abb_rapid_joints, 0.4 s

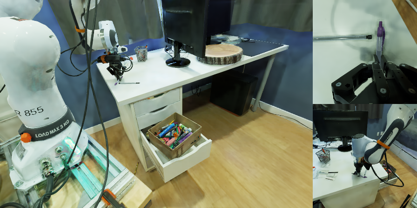R joints 23 36 12 -116 -16 150 17, 474 353 13, -1 0 -100, -51 86 0, 11. Camera -33 -487 432, 58 59 -57, 66 -74 -9
MoveAbsJ [23.4,36.3,12.3,-115.5,-15.7,150.3,17.2], vmax, fine, tool0;
g_MoveTo 10.6;

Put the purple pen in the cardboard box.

MoveAbsJ [22.9,32.7,13.3,-117.1,-14.6,148.3,16.6], vmax, fine, tool0;
g_MoveTo 0.4;
